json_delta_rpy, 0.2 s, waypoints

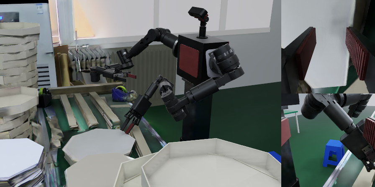R 337 -152 317, -47 89 0, 89 47 -1, 84. L 458 100 94, 66 22 -72, -68 -23 -70, 38. Camera 938 1678 920, -32 -88 -34, -94 34 0

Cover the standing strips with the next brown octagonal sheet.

{"right": {"position": {"x": -0.2, "y": 0.1, "z": -0.1}, "grip": 0.99}, "left": {"position": {"x": -20.4, "y": -9.2, "z": 32.1}, "rotation": {"roll": -0.3, "pitch": 0.0, "yaw": -0.2}, "grip": 0.47}}
